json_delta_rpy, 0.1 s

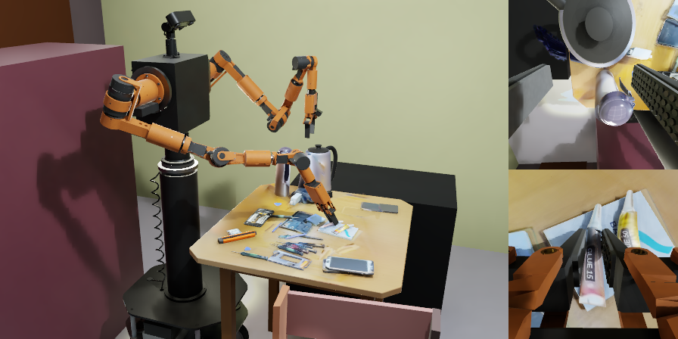R 640 81 31, 43 25 -87, 74 -65 17, 15. L 458 385 283, 0 -2 -100, 0 -100 2, 73. Camera 938 -1679 890, -32 88 -34, 94 34 0

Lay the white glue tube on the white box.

{"right": {"position": {"x": 0.3, "y": -0.2, "z": -0.7}, "grip": 0.15}}
